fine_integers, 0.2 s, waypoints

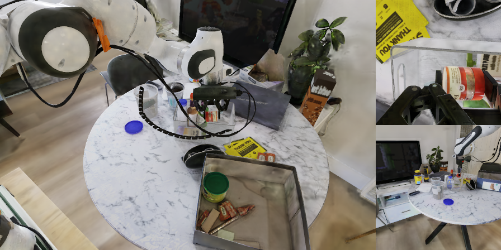R 728 -158 136, 0 -13 -99, -52 85 -11, 54. Camera 130 -475 736, 58 42 -70, 60 -80 0
72789,-15804,13556,8304,-29880,1915,5419

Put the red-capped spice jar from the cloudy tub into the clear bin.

74127,-16530,7820,8307,-30018,2248,1476
